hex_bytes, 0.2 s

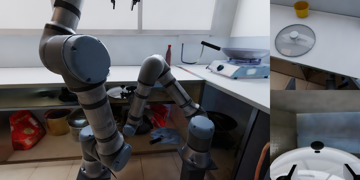R -69 426 1098, -30 3 95, 95 0 30, 78. L -61 -138 760, -23 77 60, 94 0 35, 88. Camera 935, 0 35 94, 100 0 0

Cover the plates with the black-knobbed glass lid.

8017FC7E28008008001CB800800800800800800002
